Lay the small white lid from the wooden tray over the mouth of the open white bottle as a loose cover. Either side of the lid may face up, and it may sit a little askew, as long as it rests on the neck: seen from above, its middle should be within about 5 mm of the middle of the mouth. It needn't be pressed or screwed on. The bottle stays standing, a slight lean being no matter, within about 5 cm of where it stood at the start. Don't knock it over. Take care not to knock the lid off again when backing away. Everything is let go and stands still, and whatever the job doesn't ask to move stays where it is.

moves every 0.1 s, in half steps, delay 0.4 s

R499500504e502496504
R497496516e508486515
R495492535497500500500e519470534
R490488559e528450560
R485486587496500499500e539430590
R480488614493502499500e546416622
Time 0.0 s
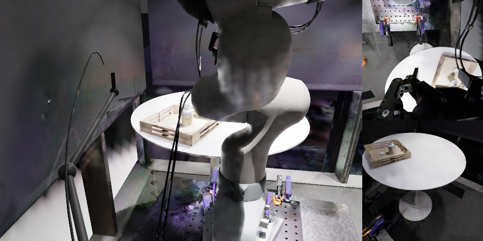C523 R537555478491599513407487535088e524492352

R475496636491502498500e551410655
R468508656488502498500e550410683
R460526672487502497500e545418708
R451544683485502496500e534434727
R442564691487502494500e523454741
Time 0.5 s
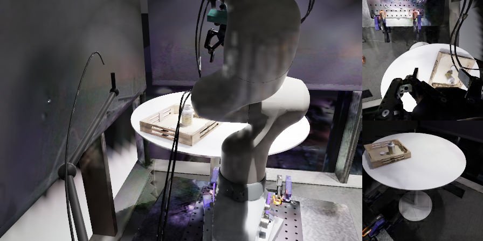C523 R534554488491599513407487534088e528486361

R433584692487502494500e507478746
R424604687488502493500e494502743
R419618677489502491500e481524735
R417628665492502491500e470544720
R415632648493502489500e462558698
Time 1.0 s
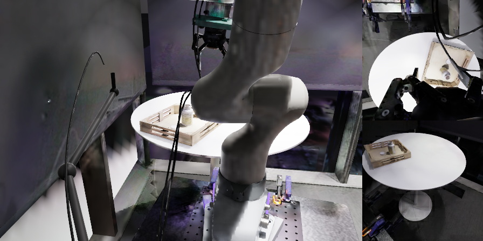C523 R524561515492599507406490534088e534474392

R419630628495502491500e456568674
R429622610498502490500e455570647
R441604592499502492500e458568619
R457580573499502492500e465558591
R474550556501502493500e476542560
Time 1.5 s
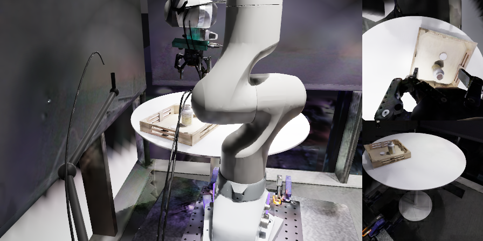C523 R507585541496600501406495534088e531477429

R491520542502504494500e486526535
R503500531504504495500
R508490522504504495500
R509488518
R507490514
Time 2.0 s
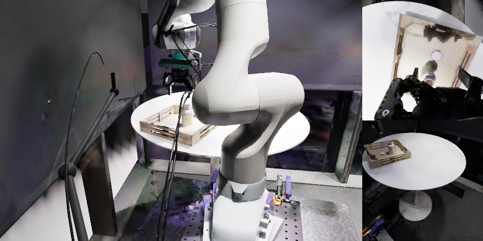C523 R496604552499600498406500534088e524487448

R507492511
R505494509
R503496505
hold
hold
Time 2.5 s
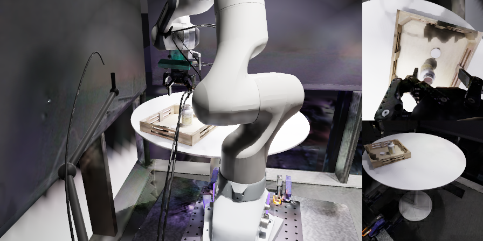C523 R496604555500600499406500535088e524488450

hold
hold
hold
hold
hold
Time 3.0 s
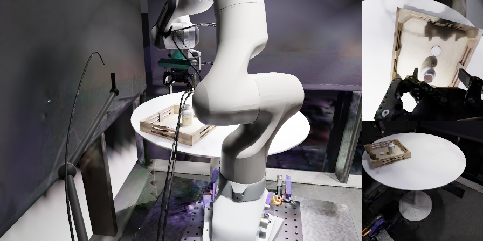C523 R497603556501600500406501535088e523488450

hold
R491510495499498502478
R481522492499498502478
R472548490499500502481
R465572489502500501491
R470592493
R474604497
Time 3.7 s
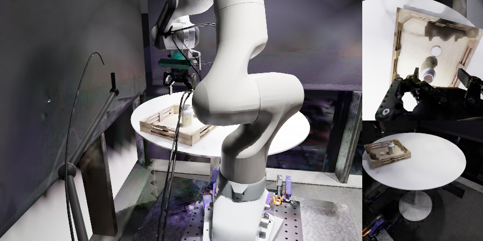C523 R496604556501600500406501535076e523489451

R486586498
R493584499
R497574500
R497570500
R496562499
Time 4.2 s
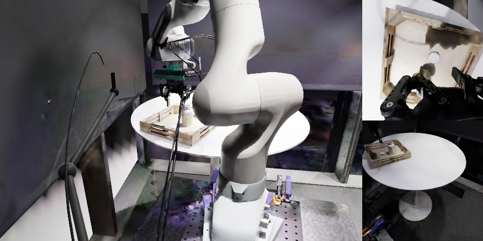C523 R492617554502600498406502535066e520493455

R496554499
R494544500
R494534500
R494526500
R493522502
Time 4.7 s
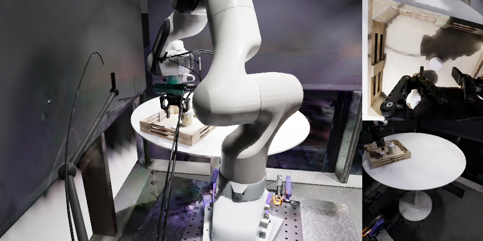C523 R492630554502600498406502535066e519499460

R495520503
R495520503
R495520503
R495516503
R495510503
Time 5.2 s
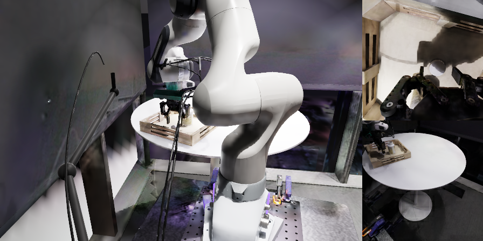C523 R492636554502600498406502535066e518502463

R493506505
R493502505
R493502505
R496502502
R497502497
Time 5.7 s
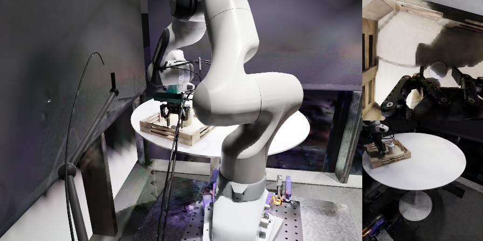C523 R492639553502600498406503535066e517503464

R500502494
R502500494
R504498495
R503498497
R503496497
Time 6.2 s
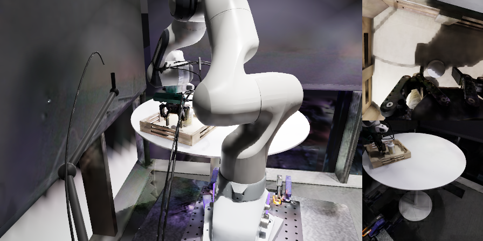C523 R491639555501600500406501535066e517503464

R501496498
R501496498
R501496498
R501496498
R501496498498498499460
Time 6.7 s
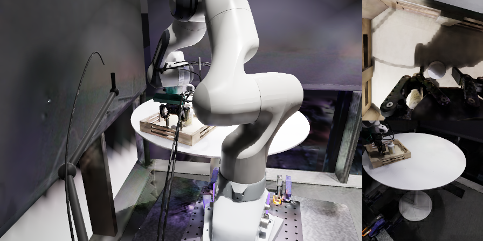C523 R491640554501600500406500535066e518503464

R500496497498498499460
R500496497498500499460
R500496497497500500460
R503498497497500500460
R503498497497500500462
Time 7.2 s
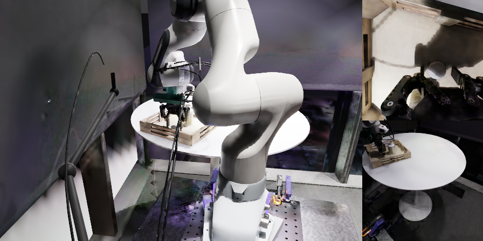C523 R491640554501600500406500535059e518503464

R501500496497500500462
R501500496497500500462
hold
hold
hold
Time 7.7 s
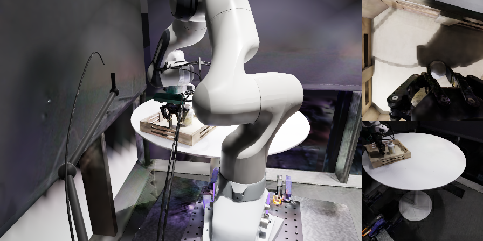C523 R491639554501600501406500535039e518503464

hold
R499486502
R497474503
R499446504
R499424504
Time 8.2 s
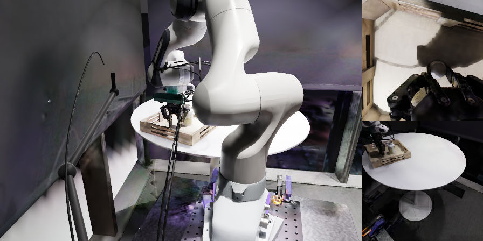C523 R491639554501600499406501535039e518502463

R503400505
R506386508
R516382516
R522386524
R536410541
R547438553
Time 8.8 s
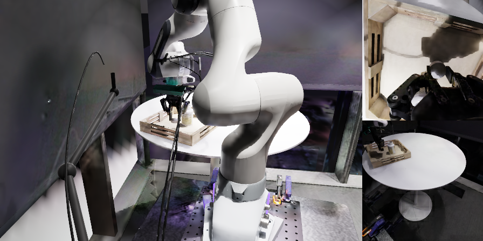C523 R491628554501600499406501535039e519498460

R544466553
R542494553
R533510551
R526522550
R517532548
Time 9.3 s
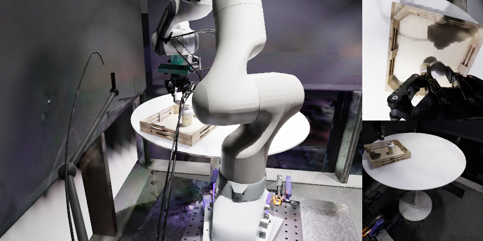C523 R499608559501600500407501536039e524492454

R511536543
R506534536
R503532534
R503530531
R501530530
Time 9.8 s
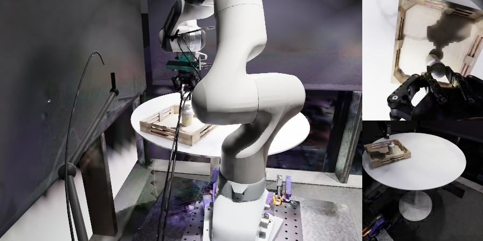C523 R504608564501600499407501536039e526493456

R500532528
R498528527
R497524526
R497518526
R497516526
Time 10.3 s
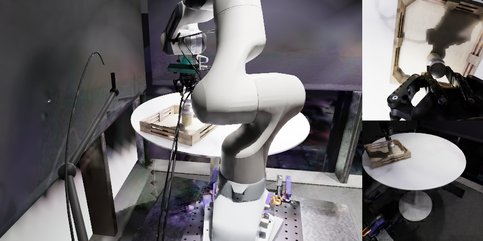C523 R506611565501600498407501535039e526496459

R497514526
R497514526
R496514523
R495512519
R494508513
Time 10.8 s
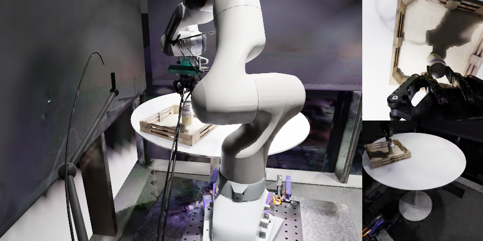C523 R506612565501600498406502535039e526497460

R493504505
R494498500
R498496499
R500496497
R503496497
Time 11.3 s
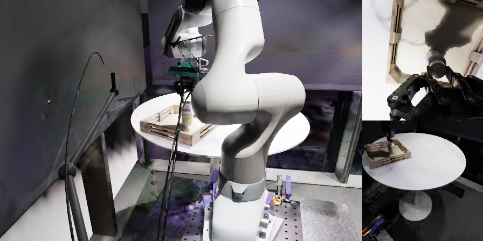C523 R506615569500600499406501535039e525499462

R504498495
R502498494
R501498496
R501498496
R501498496
R501498496
R501502496
R501508496
R501512496
R501516496
R501514496
R500512497
R500510500502500501528
R500510500502500501528
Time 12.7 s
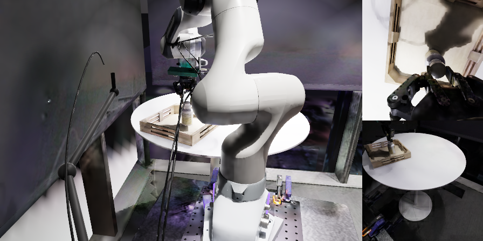C523 R506615569501600499406501535038e525499462

R500510500500500500528
R501508498500500500520
R500506500500500500511
hold
hold
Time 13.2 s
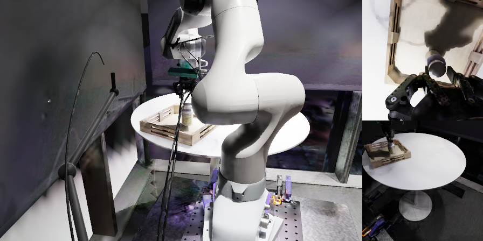C523 R506616568500600500406501535055e525499462

hold
hold
hold
hold
hold
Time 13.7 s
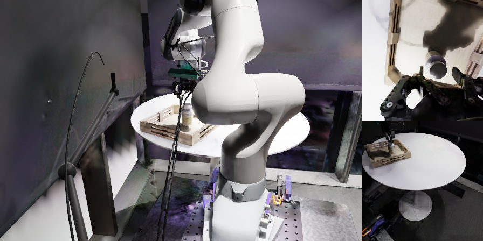C523 R506617568500600500406500535066e525499462

hold
R499488502
R499478502
R499454502
R500430500
R501406496
R503388490
R503396487
R504410485
R506442484
R506468484
R506486484
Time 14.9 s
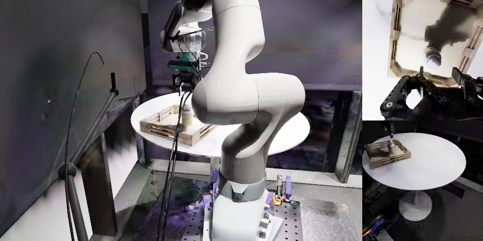C523 R505606570500600502406499535066e525496460

R504492485
R506492487
R503490490
R504490495
R503490497
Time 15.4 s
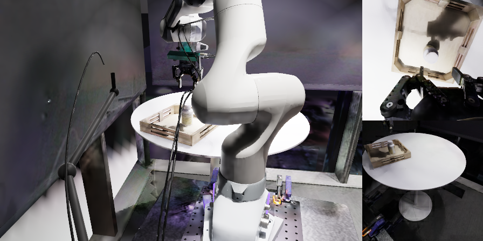C523 R505598570500600501406499535066e526493457

R501494498
hold
hold
hold
hold
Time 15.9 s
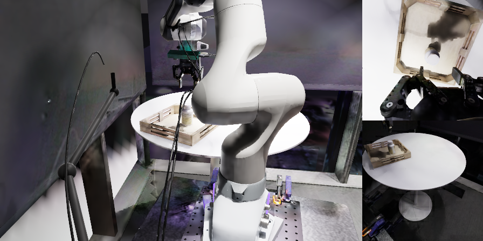C523 R506597569500600499406500535066e526493456

hold
hold
hold
hold
hold
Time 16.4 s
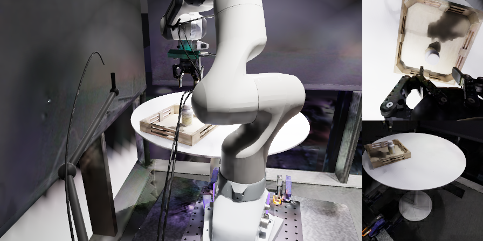C523 R506596568500600499406500535066e526493456

hold
hold
hold
hold
hold
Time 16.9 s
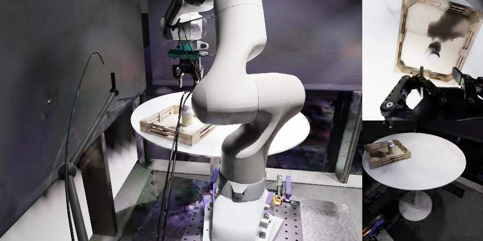C523 R506596568500600499406500535066e526493456

done
